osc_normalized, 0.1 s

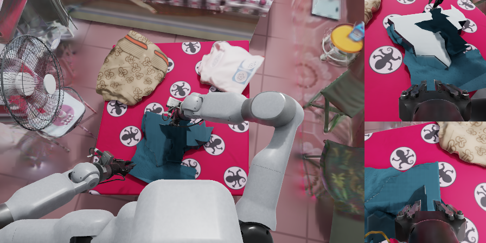R 476 38 128, 9 37 -93, 96 -28 -2, 31. L 268 210 112, 30 -42 -86, -59 -78 18, 18. Camera 79 -30 1277, 33 1 -94, 1 -100 0

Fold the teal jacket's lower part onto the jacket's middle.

[0.014, -0.043, -0.011, 0.008, 0.000, -0.004, 0.81, -0.014, 0.006, 0.008, -0.013, -0.043, -0.088, 0.10]
